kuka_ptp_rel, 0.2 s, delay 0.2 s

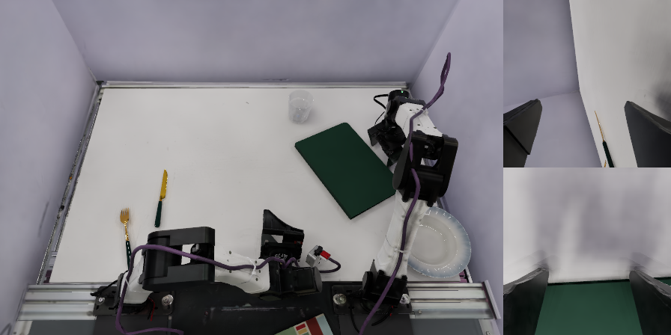R joints -13 130 103 -51 16 52, 450 -424 17, 14 -30 -94, -92 -40 -1, 81. L joints -88 119 63 -7 -74 28, 182 -42 71, 97 -9 -25, -24 4 -97, 82. Camera -166 6 953, 51 0 -86, 0 -100 0

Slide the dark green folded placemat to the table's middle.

R: PTP_REL {A1 1.51, A2 -1.90, A3 -2.68, A4 -1.10, A5 -1.24, A6 4.59}
R: GRIP(81.9)
L: GRIP(82.6)
